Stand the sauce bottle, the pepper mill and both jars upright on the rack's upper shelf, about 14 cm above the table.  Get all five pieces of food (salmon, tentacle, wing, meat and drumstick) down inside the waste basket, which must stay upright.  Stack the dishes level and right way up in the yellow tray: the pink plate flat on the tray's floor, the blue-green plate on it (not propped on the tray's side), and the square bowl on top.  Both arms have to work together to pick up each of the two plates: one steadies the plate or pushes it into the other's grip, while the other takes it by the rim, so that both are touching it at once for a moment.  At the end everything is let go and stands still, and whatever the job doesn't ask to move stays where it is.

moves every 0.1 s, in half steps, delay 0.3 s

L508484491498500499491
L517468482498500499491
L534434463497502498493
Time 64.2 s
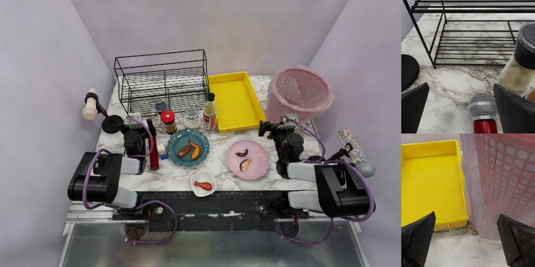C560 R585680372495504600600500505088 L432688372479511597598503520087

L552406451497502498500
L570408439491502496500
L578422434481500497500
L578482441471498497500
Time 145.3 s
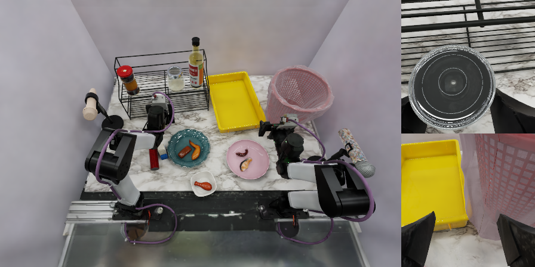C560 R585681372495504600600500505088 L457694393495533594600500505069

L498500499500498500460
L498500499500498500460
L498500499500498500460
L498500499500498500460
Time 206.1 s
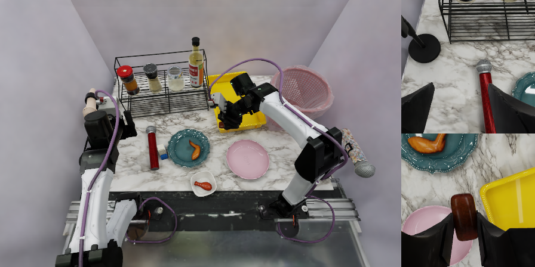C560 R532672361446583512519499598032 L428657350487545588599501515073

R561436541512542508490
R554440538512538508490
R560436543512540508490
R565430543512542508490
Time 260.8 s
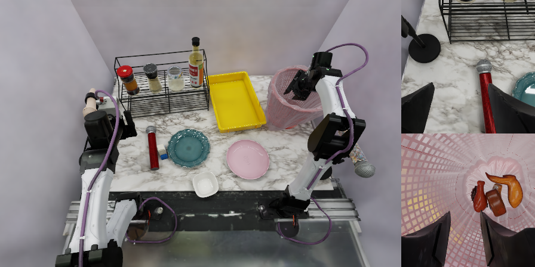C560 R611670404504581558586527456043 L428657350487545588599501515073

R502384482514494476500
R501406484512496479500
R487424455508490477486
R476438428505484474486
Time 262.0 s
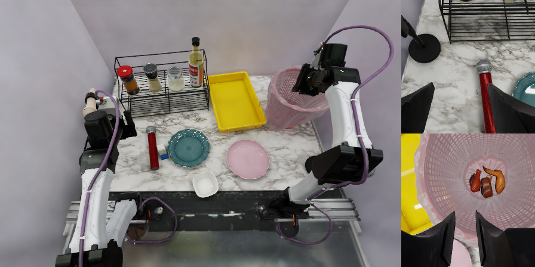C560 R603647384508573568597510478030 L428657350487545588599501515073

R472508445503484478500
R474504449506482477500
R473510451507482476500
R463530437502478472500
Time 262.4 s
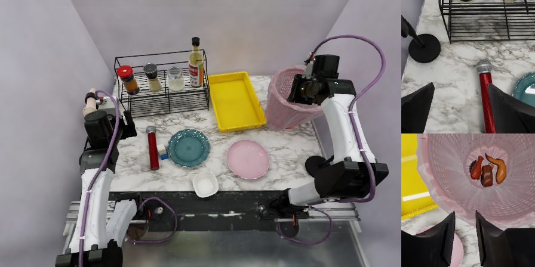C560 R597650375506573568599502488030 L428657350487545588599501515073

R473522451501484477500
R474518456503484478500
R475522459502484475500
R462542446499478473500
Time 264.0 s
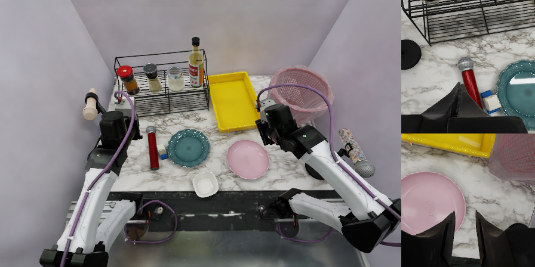C560 R568668344498574568589470535030 L445658351501546589600504496000

R481540456500490478500 L558538493487512506500
R487538458501494477500 L555538493487508506500
R488542456501494474500 L554534495489508505500
R477552444500488468500 L571538495488512507500
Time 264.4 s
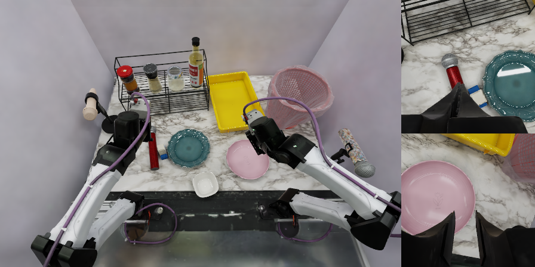C560 R561672337495573568582464545030 L456663350509551585599506486000

R488546453499492473500 L558528496491512503500
R493546457500494471500 L556522499493510503500
R493542457503494473500 L560514504496510502500
R481548449504488469500 L579516505496514502500
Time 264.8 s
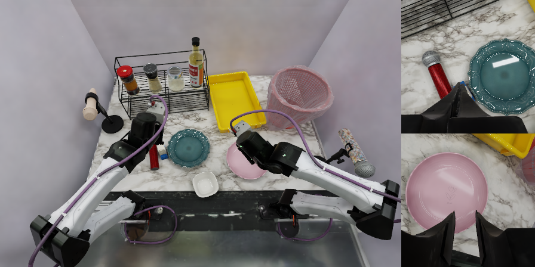C560 R554678330493575566574459554030 L466669349515558580597508476000

R492542458502490472500 L568508507497512501500
R496540463505494472500 L567502509500510500500
R497536464506494473500 L570496511501512498500
R486542457507488471500 L587500510498516499500
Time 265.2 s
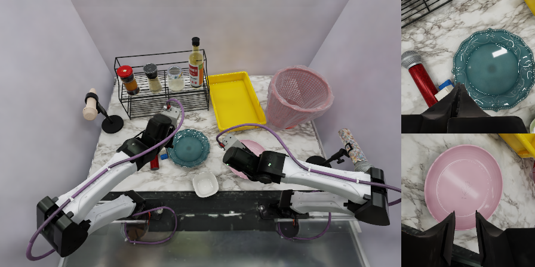C560 R547684322493577564564454561030 L476674348520563575594510466000

R492532466507490476500 L571502509498512499500
R498522477509492480500 L569504508498512499500
R499514483509494482500 L576504505497514498500
R495516479511492481500 L590506505497520498500
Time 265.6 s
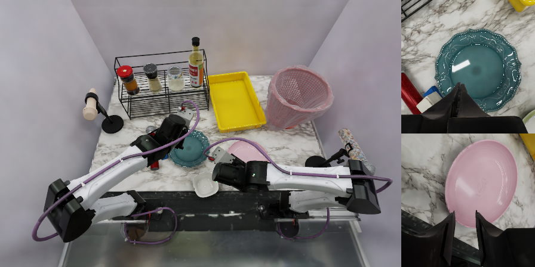C560 R542690315495578562555450567030 L487677348525566571590511458000

R497512486509494482500 L576504505497516498500
R504500498512498486500 L575508502497516498500
R508486510512502493500 L581508501494518498500
R508482510512502496500 L598508501494524498500
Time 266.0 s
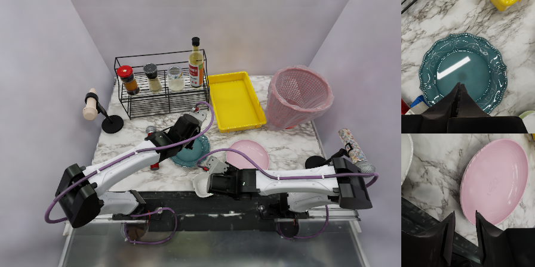C560 R540695310497579561548447570030 L497680348529569567586511451000

R509482511513502494500 L582508500494520498500
R509482511513502494500 L580510496494520498500
R508484510511500495500 L580510496493522500500
R507490507508500496500 L596512497493526500500
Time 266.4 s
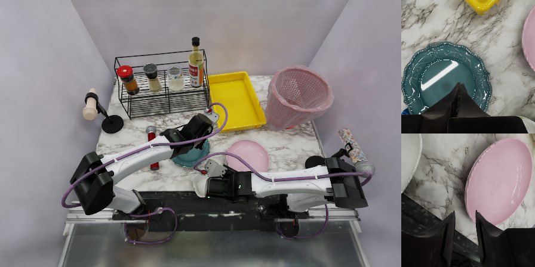C560 R539695310497579562548447570030 L508683348534572561582510443000

R507496504505500496500 L578512495494524501500
R503498502 L573518491493524503500
L576516491492526504500
L594516493491528503500
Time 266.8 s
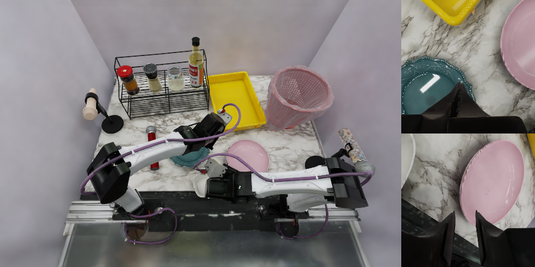C560 R540693311499576565547443567030 L520686349539574555576508436000

L574516490492524504500
L569524484490526508500
L566526481489526509500
L584526486487528508500
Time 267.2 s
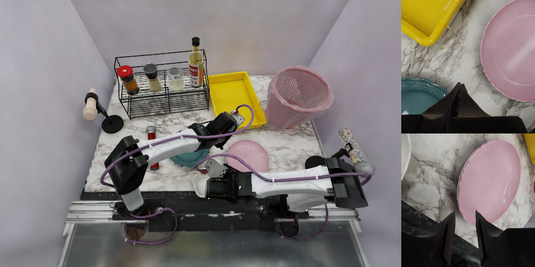C560 R540693312499575566547442567030 L533688350544575549569507428000

L568524485488524507500
L562528479487526508500
L554526476489524509500
L561520481490524508500
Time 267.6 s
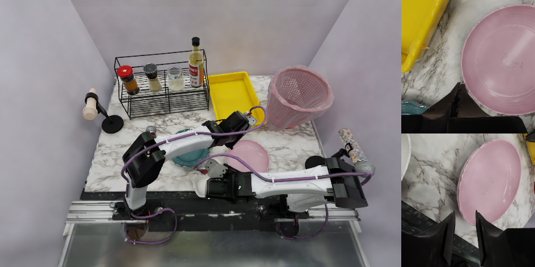C560 R540693312499575566547442567030 L545691350547577542562505421000

L557522480490524508500
L534522477489520509500
L523520480490518508500
L519516482492514509500
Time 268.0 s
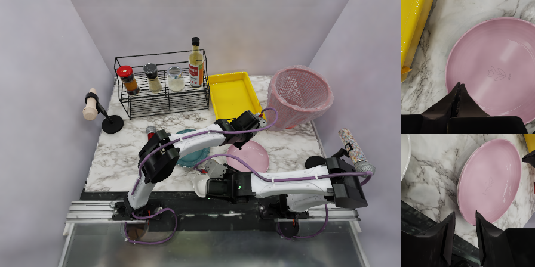C560 R540693312499575566547442567030 L554694349549579535555503416000

L521512483493514507500
L521512483493514507500
L519514479493514507500
L514514478493512507500
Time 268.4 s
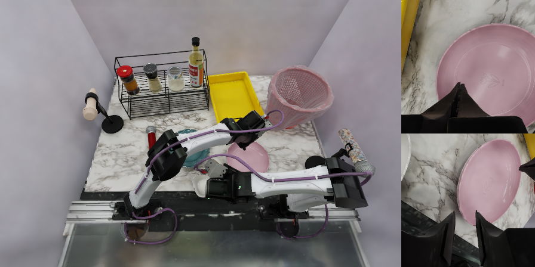C560 R540693312499575566547442567030 L558696349550581531551502414000

L515514481494512506500
L513514480494512506500
L509512482494510506500
L504508483494508506500
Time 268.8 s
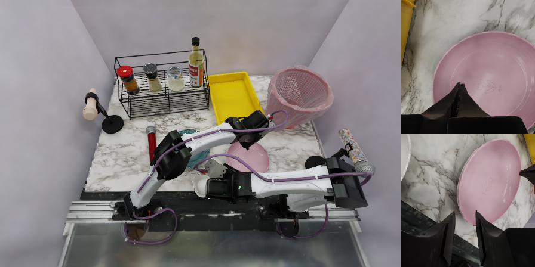C560 R540693312499575566547442567030 L561697349550582529548502412000

L501508484495508504500
L499506483495506504500
L501506484495506504500
L500506486495506504500
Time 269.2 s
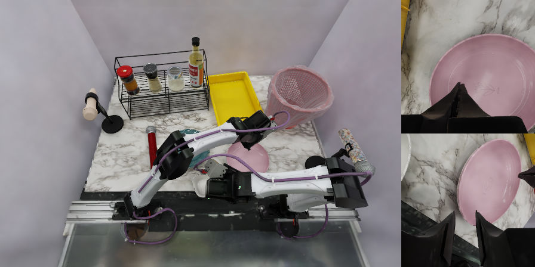C560 R540693312499575566547442567030 L562697349550582527547501411000

L500506486496506502500
L499506490
L499504494
L498504496
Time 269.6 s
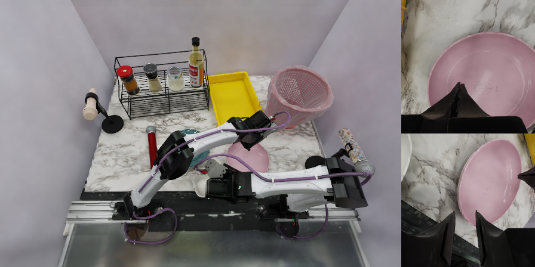C560 R540693311499575566547442567030 L562697347549583525545501411000

L496504499
L497504501
hold
hold
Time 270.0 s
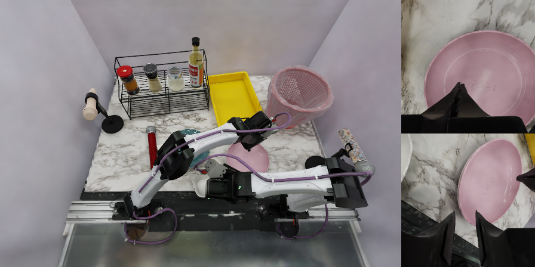C560 R540693311499576566547442567030 L562698347550583524544500410000

hold
L497504501
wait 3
L502496501
L502496501
L501496503
L502496501
L502496501
hold
R505516503 L502510501
R507532507 L502524501
R514552514 L502542501
R522566517 L503548499
R524560518 L508540503
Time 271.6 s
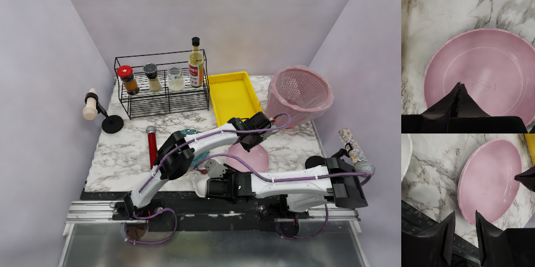C560 R540693312498575566547443567030 L562700346549584524544500410000

R517550518 L509536504
R509540516 L511534505
R512538515 L509536504
R512532511 L508532503
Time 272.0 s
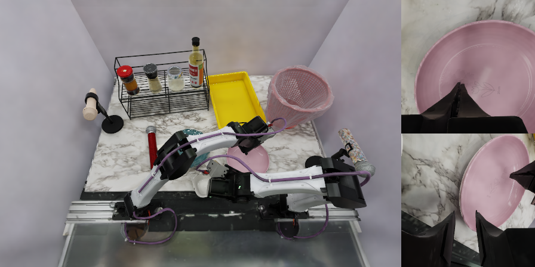C560 R543700314500576566546442567030 L561706346549584523544500410000

R511528509 L506522502
R513528509 L506514502
R515530510 L506508502
R518532509 L504508501
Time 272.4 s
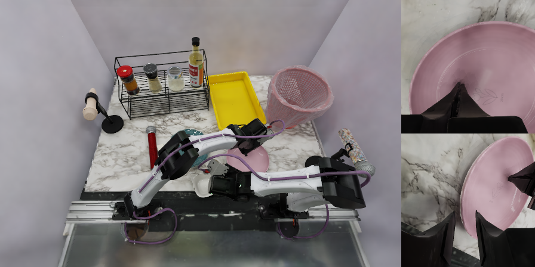C560 R543703316499575566547442567030 L561709346549584524544500410000

R518532509 L503508499
R514526507 L503508499
R514522504 L501508498
R512518501 L501506498
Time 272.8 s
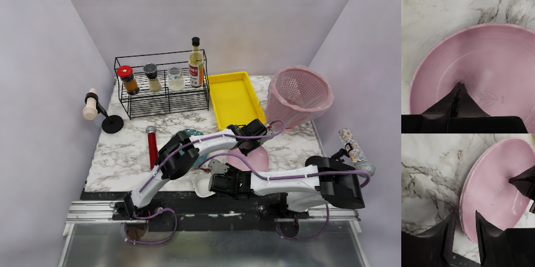C560 R544706317499575566547442567030 L562709346550583524544500410000

R513516499 L500504500
R516516498 L498504499
R516516498 L498504499
R513514499 L498504499
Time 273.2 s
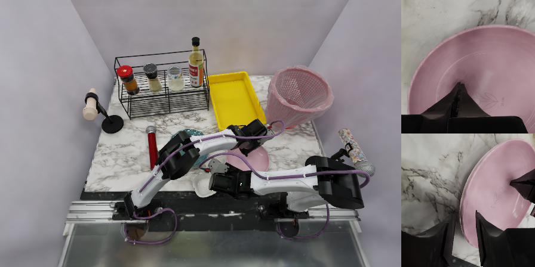C560 R544706318498575566547443567030 L562710346550583524543500410000

R504508501 L498504499
R499502502 L498504499
L498504499
L498504499
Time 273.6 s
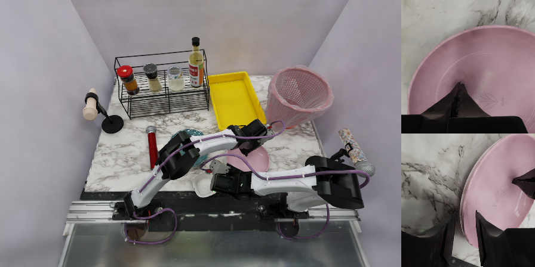C560 R546708317499576565546442567030 L562710346550583524543500410000

hold
L497504501
R501504496499500497482 L498504499
R497506493499500497482
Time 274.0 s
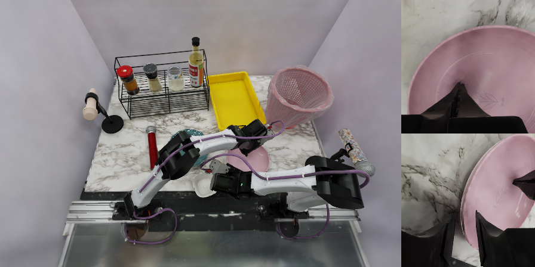C560 R545708318499576565547443567030 L562710346550583524544500410000

R497506493498500499474 L498504499
R498502496500500500486
R497496498501502503493
R497496498501502503494 L498504499
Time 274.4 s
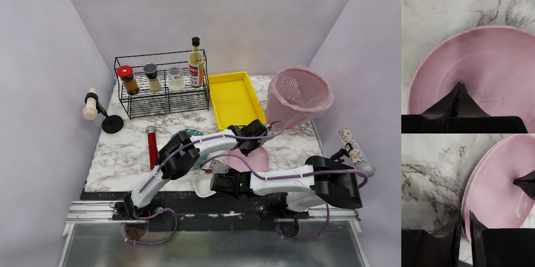C560 R546709317500576565545442568008 L562710346550583525544500410000

R497496498501502503494 L498502499
R497496498501502503494 L496504499
R497496498 L496502499
R497496498 L496502499
R497496498 L496484499
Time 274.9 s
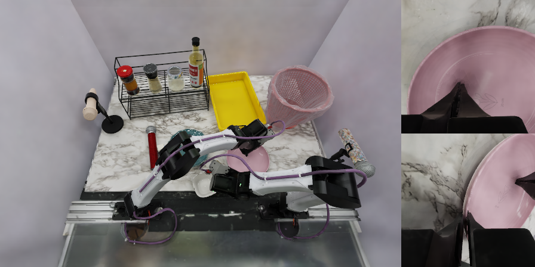C560 R546710317500576565545442568007 L563710347550583525544500410000

R497496498 L494462501
R497496498 L478438504498498503500
R497496498 L464414510499496502500
R496496499 L466400515501494498500
R494496501 L446398524503488495500
R494496501 L428398531506484492500
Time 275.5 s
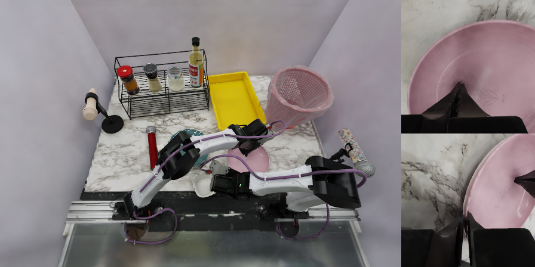C560 R546710317500576565546442567007 L560710345546586522544500410000

R493496503 L413398540508480488500
R493498503 L434406538509484487500
R496498502 L441416538509482487500
R496498502 L439428534509482487500
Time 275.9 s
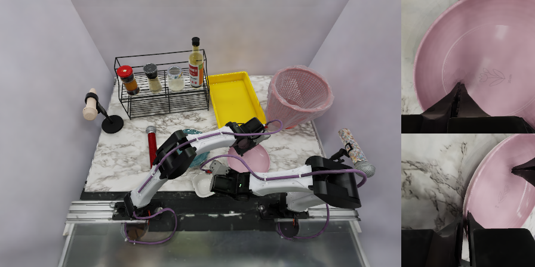C560 R546709317501576565547442567007 L550707345540589521548499412000

R496498502 L421438531507480490500
L439436526509486489500
R504486505 L423438540509482494500
R512474503503502495494 L408448544508480498500
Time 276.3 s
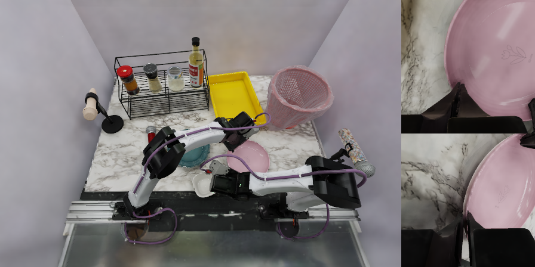C560 R545709317499577564547443568007 L541704346539589522553498415000

R513460506506502494494 L397452539507478497500
R507462507505500496494 L429442530509486494500
R507446507507500497494 L437434530511486491500
R510434507506500494494 L437432533512486489500
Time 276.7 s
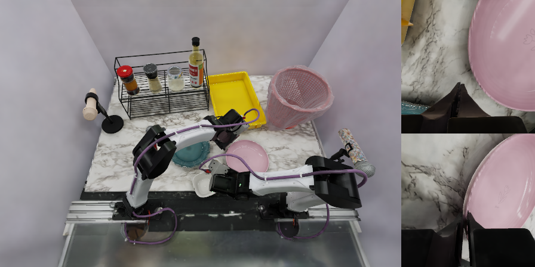C560 R545708317500577564547443568007 L528705350533591524562498421000

R510420507506500494494 L418442529510484492500
R512434508504500493494 L435442529511488491500
R516434506506500492494 L433442532513486492500
R520434506503500488494 L432444529512488493500
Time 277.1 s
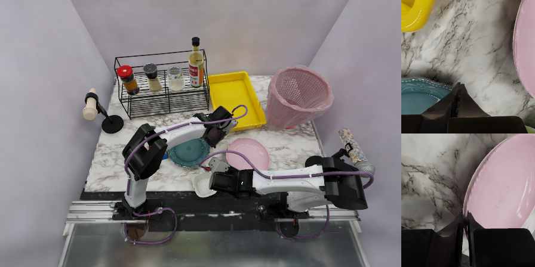C560 R543700317498576565549444567007 L517704351530592525567498426000

R519420508503500488494 L417450526511488495500
R516434508504498491494 L437448525512492493500
R520440528504494493494 L429450527512490493500
R525448546502488489494 L428452524511490495500
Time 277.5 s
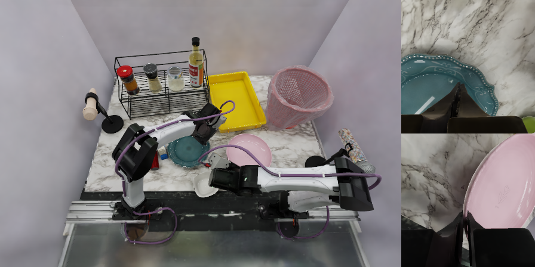C560 R543691317498576565549444567007 L507703354526593526574498432000

R522444561502484489494 L421454521509490497500
R514454577501476491494 L425454522509490497500
R504470584503468492494 L432454522511492495500
R498488593502464494494 L443456517511496495500
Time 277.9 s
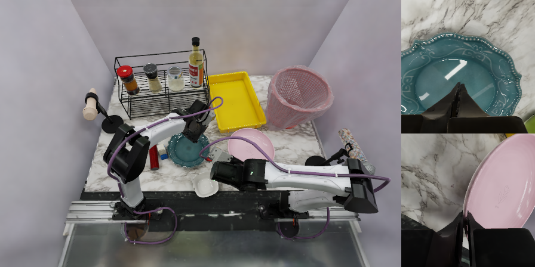C560 R545683322498576565549444567007 L495703356522594527579499439000

R490496597503460495494 L463458512511500495500
R486502599504456498494 L479458510512502493500
R485506598504456498494 L493458507512504493500
R482510599504456498494 L496458507513504492500
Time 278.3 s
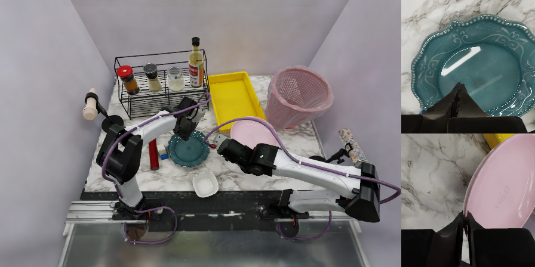C560 R548679334495577563543444571007 L486702359519594528583500444000

R478512601504456498494 L498456506513504492500
R474512603504454501494 L497456508513504492500
R474504608506456502494 L502458508513504492500
R469490614510456507494 L502468508509504494500
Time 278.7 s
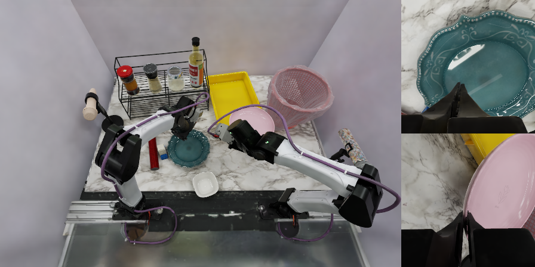C560 R550681348488579561533446577007 L485702359518594528583500444000

R464480618513456509494 L501486506505502496500
R462474621515456510494
R467476620515456510494 L502504501
R469478619515456510494 L502504501
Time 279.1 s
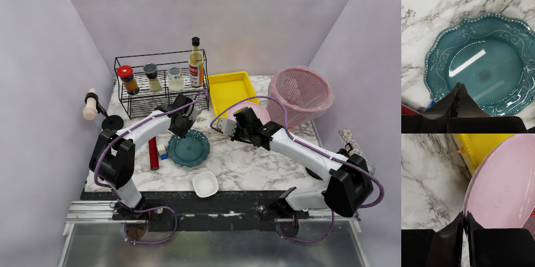C560 R551685360482582554521450584007 L485696359522592533582501442000

R471480618515456510494 L502504501
R471480618516456508494 L502504501
R471478615516458508494 L501504503
R472478614516458508494 L501504503
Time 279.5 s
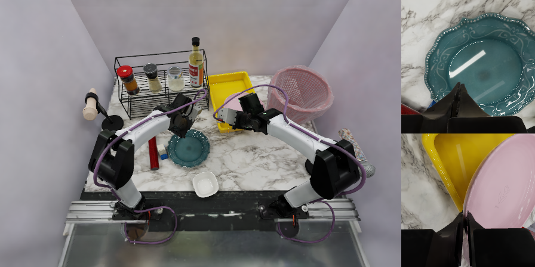C560 R551686375474582550511451586007 L485696359522592533582501442000

R474480603513460509494
R479484589512462508494
R482488570508466506494
R482490545508472506494
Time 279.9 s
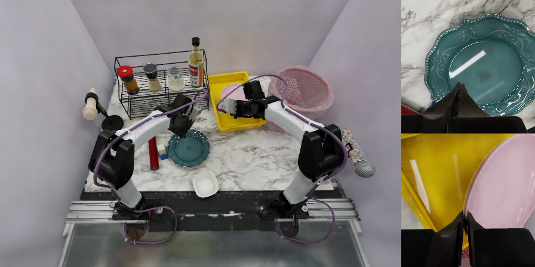C560 R550686391466580548501449586007 L485696360523592533582501442000

R480488537507474504494
R479488534507478507494
R482486538507478507494
R484488538507482507494
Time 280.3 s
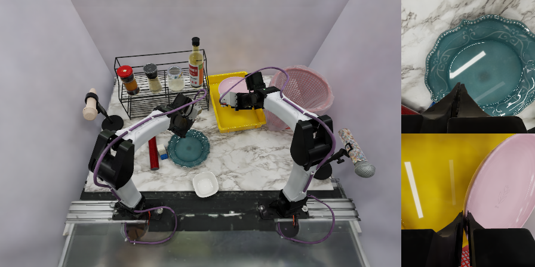C560 R551686399462580545494449586007 L485696360523591533582501442000

R487488534507482507494
R486488532507482507494
R483488532507482507494
R484488530507484507494
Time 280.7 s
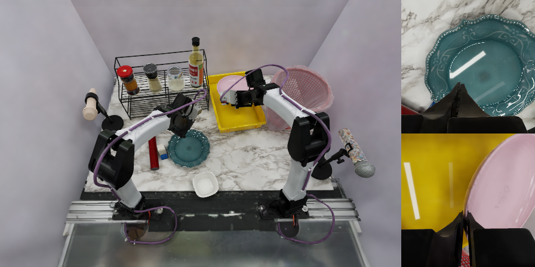C560 R550686403460581543490449586007 L485696360523592533582501442000

R485488526507486507494
R485488519507486507494
R486486514507488507494
R484484513509488508494
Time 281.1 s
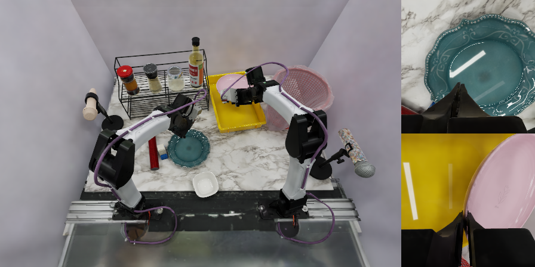C560 R550687405458581542488449585007 L485697360523592533582501442000

R484484516509488508494
R484484516509488508494
R486486517510490507494
R488488514508494506494
